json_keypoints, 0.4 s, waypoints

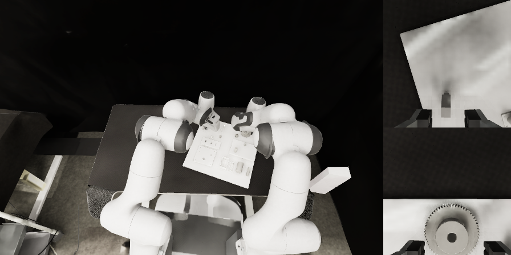R 623 -244 41, -1 0 -100, -28 -96 0, 56. L 642 23 40, -2 1 -100, -53 -85 0, 31. Camera -145 49 1152, 57 4 -82, 7 -100 1
{"right": {"points": [623.8, -244.7, 161.1, 633.0, -207.9, 41.1, 612.0, -280.8, 41.1]}, "left": {"points": [643.6, 22.2, 159.6, 627.9, 1.8, 39.6, 655.3, 45.1, 39.6]}}

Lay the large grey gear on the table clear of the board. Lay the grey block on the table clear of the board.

{"right": {"points": [629.5, -244.7, 150.4, 640.4, -206.9, 30.5, 619.0, -281.4, 30.2]}, "left": {"points": [647.0, 22.1, 151.1, 633.1, 0.3, 31.0, 661.8, 45.0, 31.3]}}
